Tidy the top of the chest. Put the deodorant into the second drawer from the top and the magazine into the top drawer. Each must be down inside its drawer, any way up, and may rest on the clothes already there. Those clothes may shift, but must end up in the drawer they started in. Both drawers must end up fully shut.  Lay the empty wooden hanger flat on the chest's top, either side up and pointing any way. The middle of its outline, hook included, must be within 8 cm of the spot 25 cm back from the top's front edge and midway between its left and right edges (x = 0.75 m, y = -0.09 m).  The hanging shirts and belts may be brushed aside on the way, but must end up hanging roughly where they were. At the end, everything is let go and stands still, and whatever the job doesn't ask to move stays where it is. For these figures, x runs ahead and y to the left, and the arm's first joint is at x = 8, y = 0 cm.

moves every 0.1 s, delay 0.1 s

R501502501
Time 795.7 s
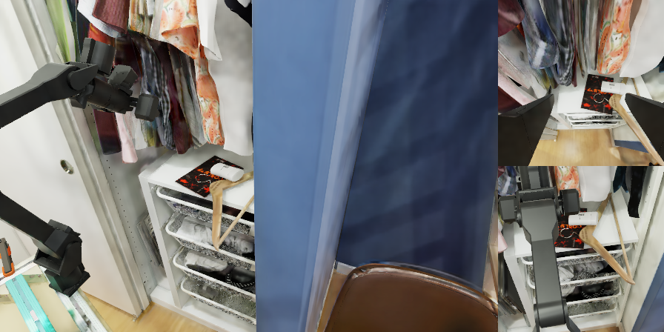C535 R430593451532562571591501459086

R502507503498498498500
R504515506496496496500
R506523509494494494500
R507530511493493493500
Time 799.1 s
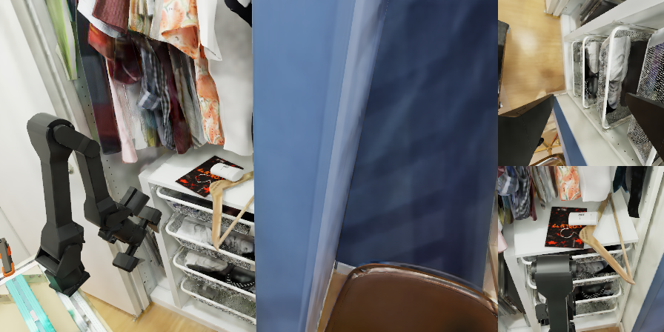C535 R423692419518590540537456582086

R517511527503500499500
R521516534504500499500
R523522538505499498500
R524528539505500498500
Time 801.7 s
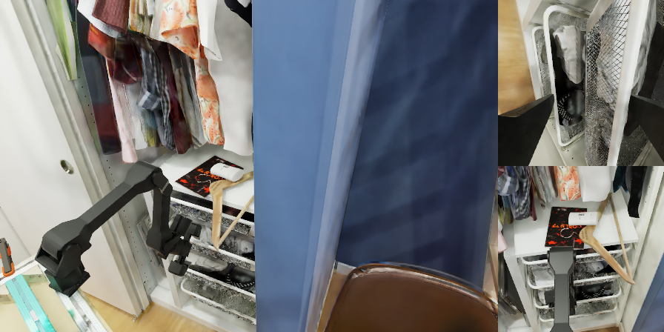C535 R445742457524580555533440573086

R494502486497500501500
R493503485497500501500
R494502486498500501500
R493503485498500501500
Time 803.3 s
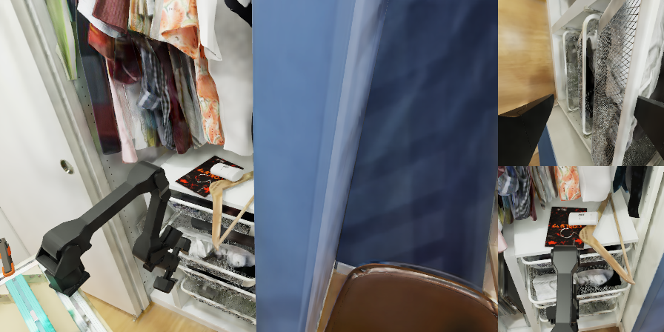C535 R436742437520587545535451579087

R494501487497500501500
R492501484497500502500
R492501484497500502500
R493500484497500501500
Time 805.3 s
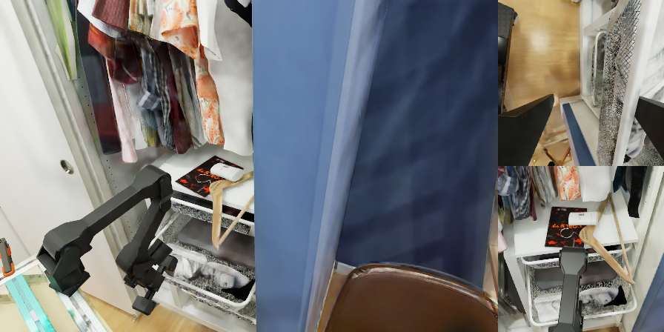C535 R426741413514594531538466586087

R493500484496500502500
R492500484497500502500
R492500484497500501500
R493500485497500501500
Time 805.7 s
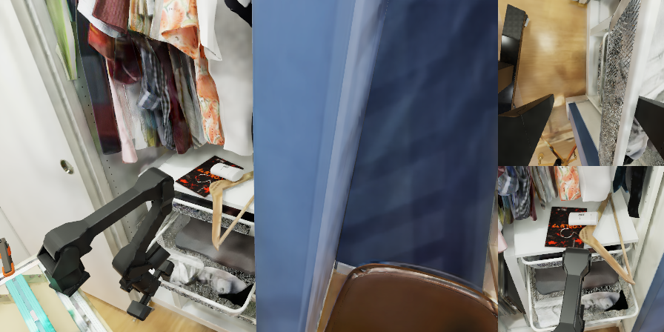C535 R423740407512596527539471587087

R493499485497500501500
R495500490
R496477493
R497454495
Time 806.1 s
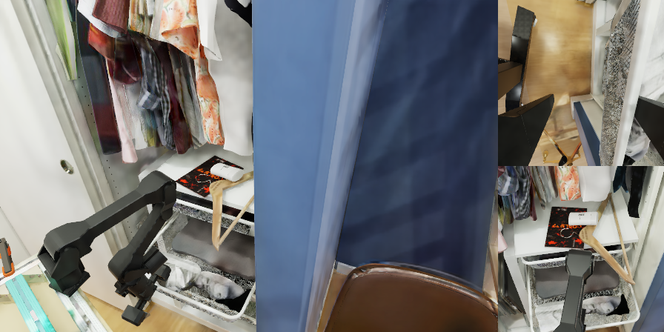C535 R421737403511596524539474588087

R498466496
R500489499
hold
hold
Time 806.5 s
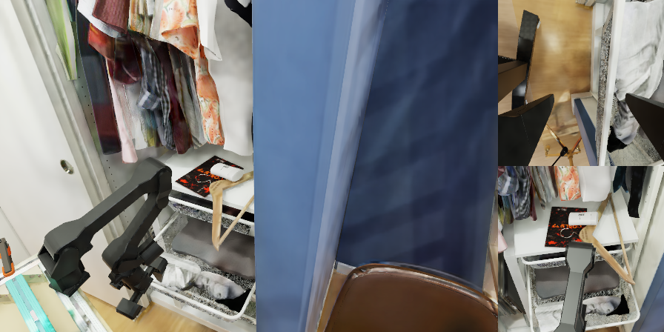C535 R421729401511597523540474588087

hold
R505481513501500499500
R509463525503501498500
R509455529504501498500
R510455528505501499500
R511455529505501498500
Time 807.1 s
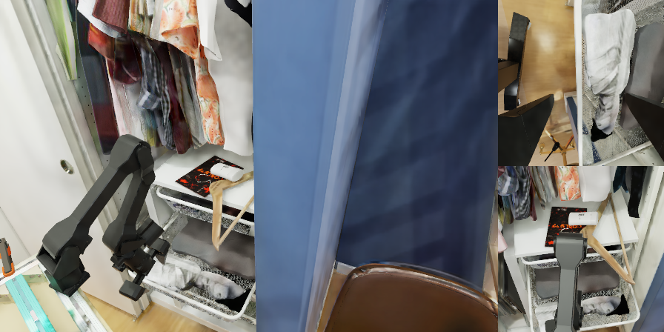C535 R424715411513595528539469587087

R510455529504502498500
R510455529504502498500
R511454530505501498500
R511454531505501498500
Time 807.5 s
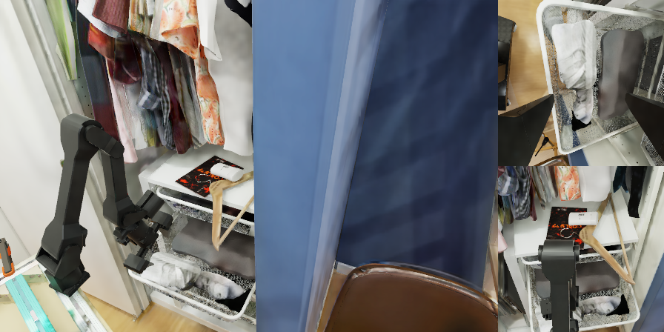C535 R428698423516593533540463584087

R511454531505501497500
R512456532505501497500
R513458533505501498500
R514461536503502499500
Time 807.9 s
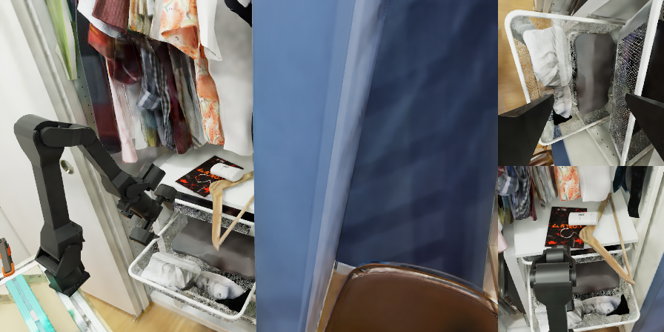C535 R433681435520590539540456581087

R515462538502502499500
R516465541
R518468541501502499500
R518469542
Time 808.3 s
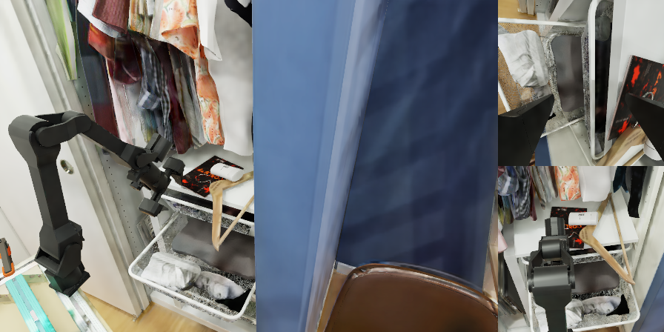C535 R439667451522589541541454579087

R517469543501502500500
R510481526
R504494508
hold
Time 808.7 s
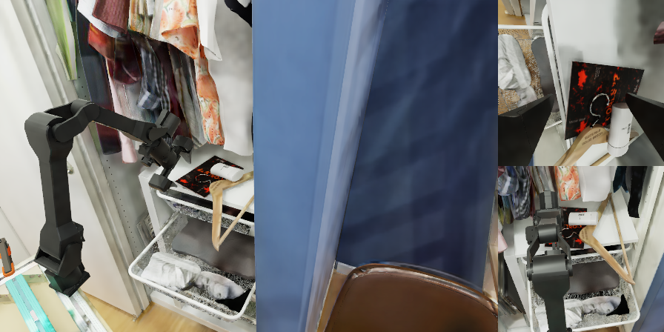C535 R444657465523588541543453577087

hold
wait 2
R500506502
R501512503
R502515503
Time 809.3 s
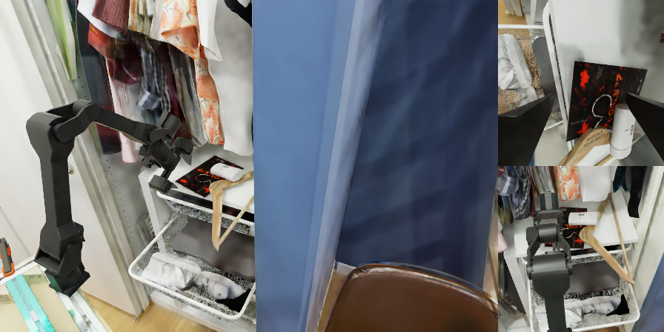C535 R444659465523588541543453577087

R502515503
R502512502
R502511503
R502513503
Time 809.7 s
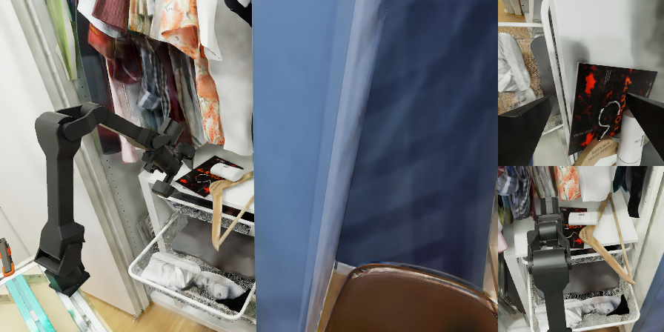C535 R445665466523588541543453577087

R502515503
R502514503
R502511503
R500508501
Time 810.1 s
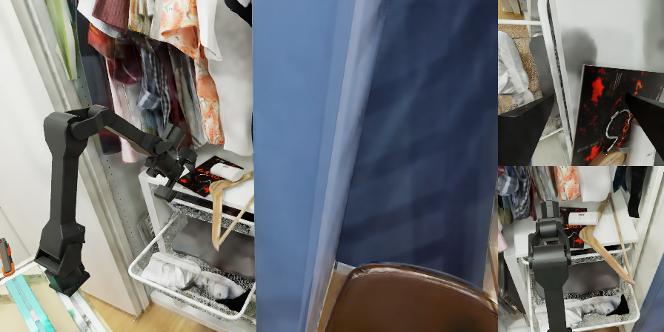C535 R446670467523588541543453577087

R499506499
R498505496
R497505494
R496507491
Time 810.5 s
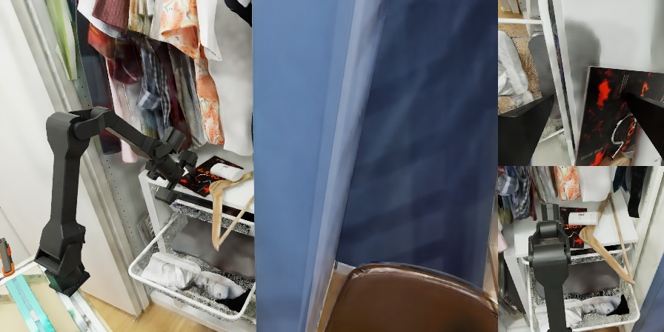C535 R446672466523588542543452577087

R495508489
R494509487
R493510485
R493509483
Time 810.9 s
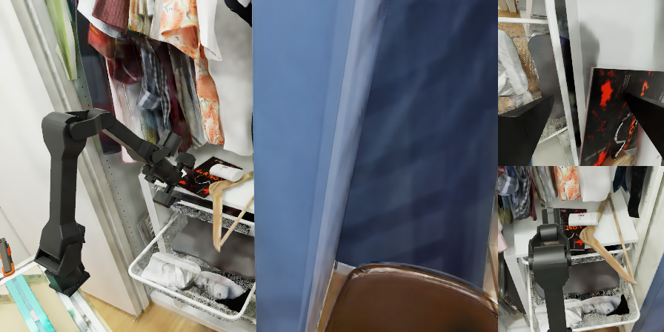C535 R445672464525586544542449575087

R492508483
R496487488
R499469493
R513463501495501502500
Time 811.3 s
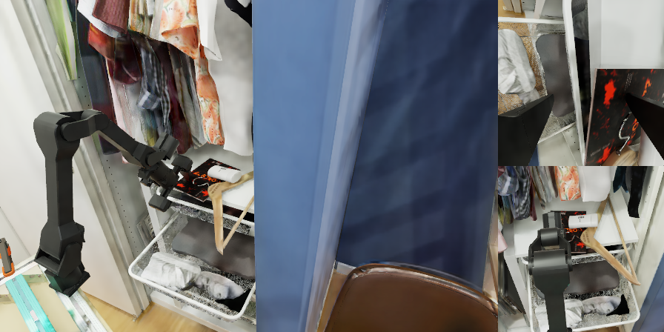C535 R443671458524588541543453577087

R526463510495501503500
R534467512494501504500
R535470513493501505500
R536470513492502505500
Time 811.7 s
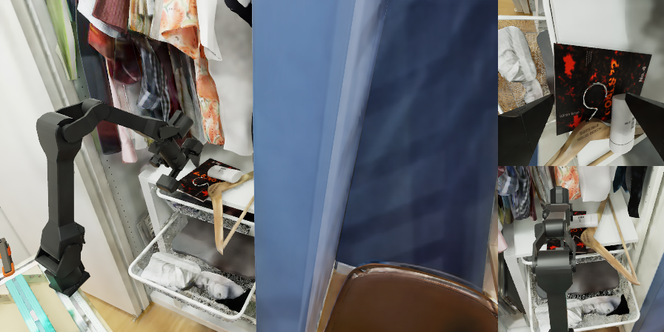C535 R453657462520592534546461580087

R537470513492502504500
R537471513493501504500
R537470513493501504500
R522481507496501503500
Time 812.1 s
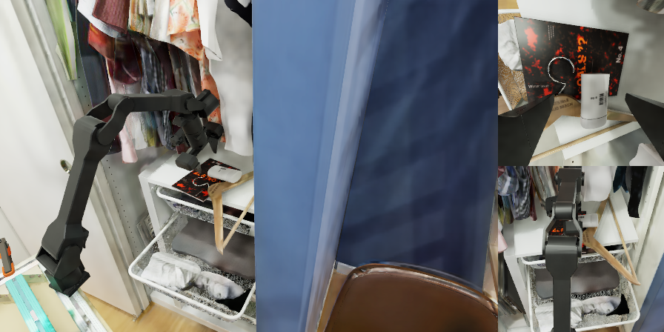C535 R468646468514596523550473582087

R506493502
hold
hold
hold
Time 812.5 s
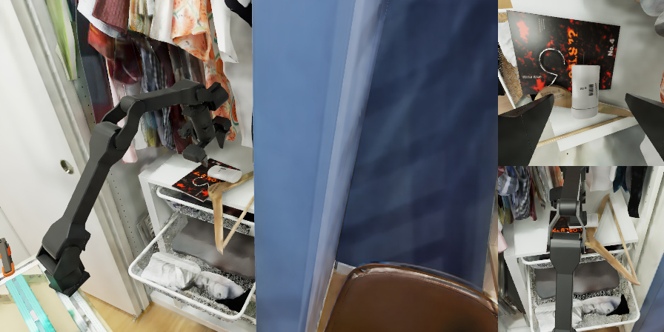C535 R471643470513597520551476583087

hold
hold
hold
hold
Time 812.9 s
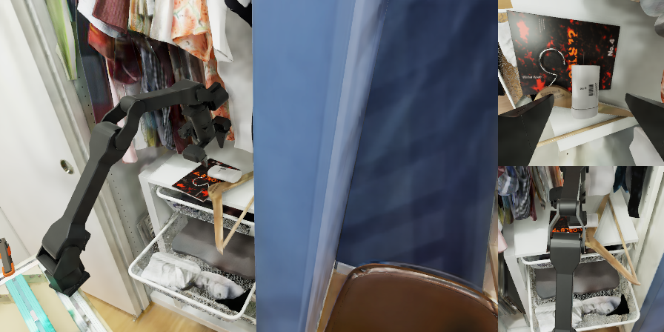C535 R471643470513597520551476583087

R502505501500500500484
R503511502500500500484
R503515503
R503517502499500500506
R503516503
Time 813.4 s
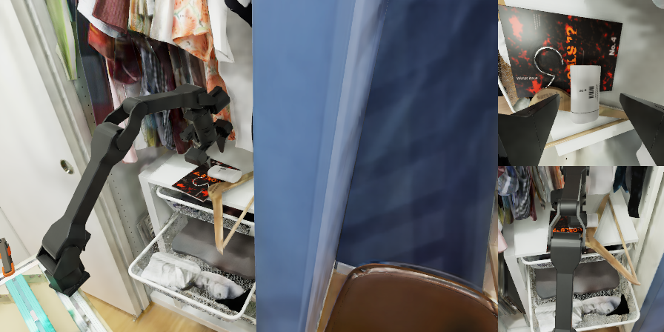C535 R472647470513597520551476583072

R502515502
R503514502
R502512502
R502511502500499500500
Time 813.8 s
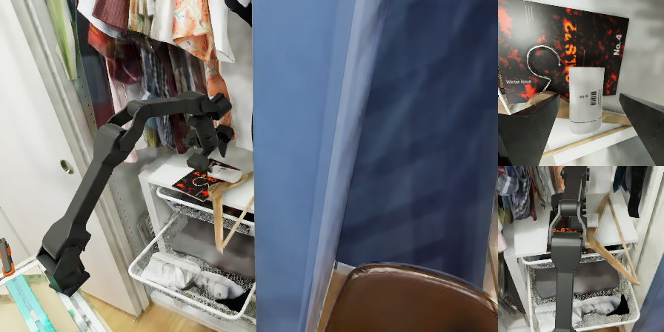C535 R473653471513597520551476583072

R502511501
R502510501
R502509501
R501508501
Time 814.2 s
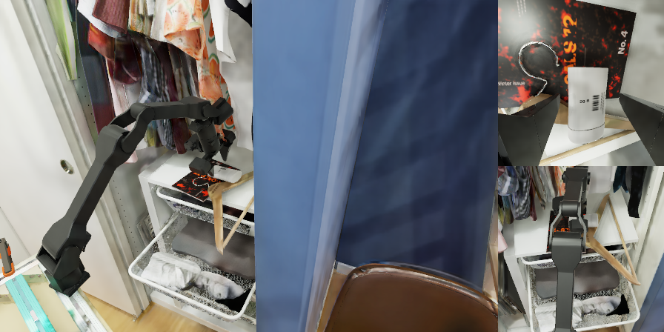C535 R474657472513597520550476583072

R501508501
R501507501
R501506501
R501506500
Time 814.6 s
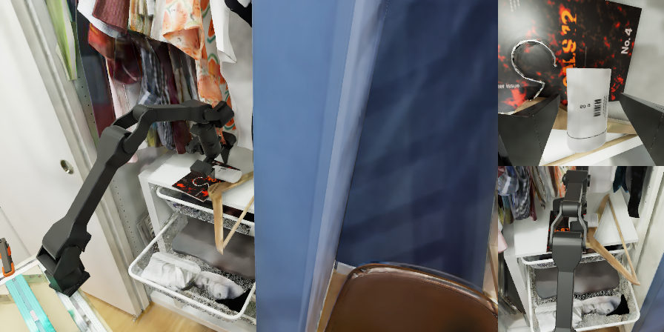C535 R474659472513597520550476583072

R501505501
R501505501
R501505501
R501505501
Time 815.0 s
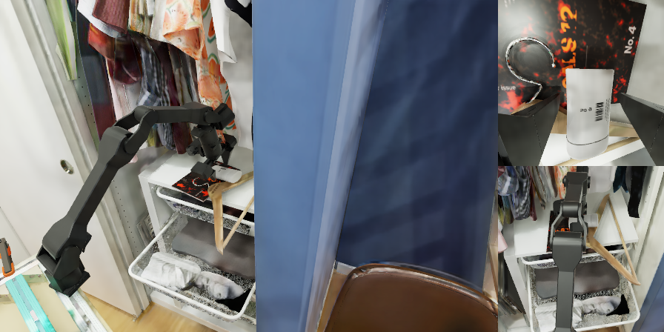C535 R474661472513597520550476583072

R501505500
R501506500500499500500
R501506500
R501506501
